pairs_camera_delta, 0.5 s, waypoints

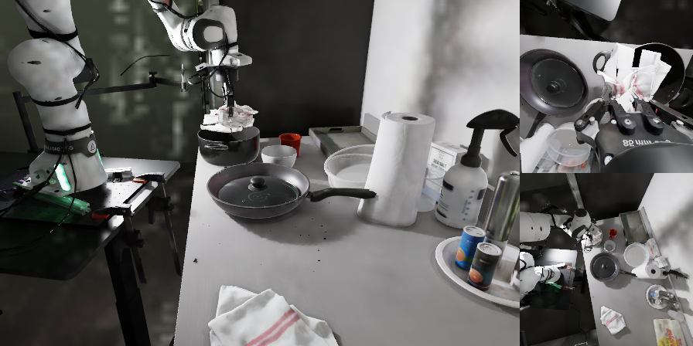R -105 -210 1201, 4 91 41, -20 -39 90, 34. Camera 503, -1 -91 -41

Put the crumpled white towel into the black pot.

position x=-8 y=-24 z=+61 rotation rx=-0.4 ry=+2.3 rz=+2.8 grip=-34
